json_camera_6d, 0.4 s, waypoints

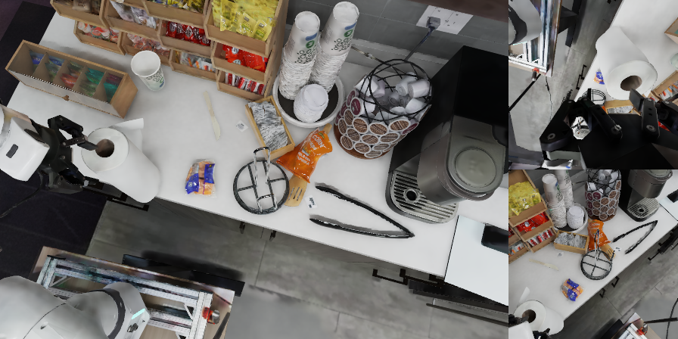R -333 -10 686, 30 24 93, -14 -95 29, 71. Camera 1177, 0 -27 -96
{"arm": {"position": [-0.333, -0.010, 0.686], "rotation": [-0.944, 0.217, 0.247, -0.142, -0.947, 0.288], "gripper": 0.071}}

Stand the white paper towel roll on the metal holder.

{"arm": {"position": [-0.341, -0.016, 0.680], "rotation": [-0.939, 0.033, 0.343, 0.066, -0.959, 0.274], "gripper": 0.070}}
